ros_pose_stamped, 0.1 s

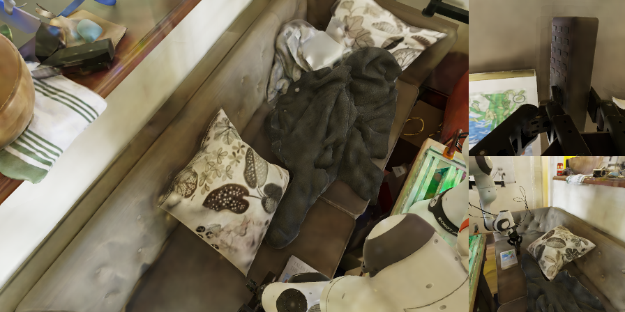R 299 405 53, 18 -1 -98, 98 -5 18, 32. Camera 340 496 1188, 25 -37 -89, -83 -55 0
pose: {position: {x: 0.2988, y: 0.4051, z: 0.0525}, orientation: {x: 0.720, y: 0.688, z: 0.062, w: 0.064}}
gripper: {position: 0.0320}

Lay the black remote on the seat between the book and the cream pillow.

pose: {position: {x: 0.3010, y: 0.4059, z: 0.0364}, orientation: {x: 0.720, y: 0.686, z: 0.073, w: 0.076}}
gripper: {position: 0.0003}
